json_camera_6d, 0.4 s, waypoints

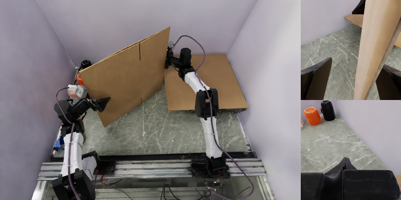R 43 -250 1058, -89 -37 28, 46 -72 52, 0. L -236 -29 822, 64 -68 36, 77 53 -37, 76. Camera 956, 0 -55 -83
{"right": {"position": [0.043, -0.250, 1.058], "rotation": [-0.012, -0.592, -0.806, 0.461, -0.718, 0.521], "gripper": 0.000}, "left": {"position": [-0.236, -0.029, 0.822], "rotation": [-0.057, -0.511, -0.858, 0.767, 0.527, -0.365], "gripper": 0.076}}

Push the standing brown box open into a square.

{"right": {"position": [0.028, -0.254, 1.035], "rotation": [-0.004, -0.568, -0.823, 0.438, -0.741, 0.509], "gripper": 0.000}, "left": {"position": [-0.235, -0.044, 0.830], "rotation": [-0.043, -0.516, -0.855, 0.756, 0.543, -0.366], "gripper": 0.086}}
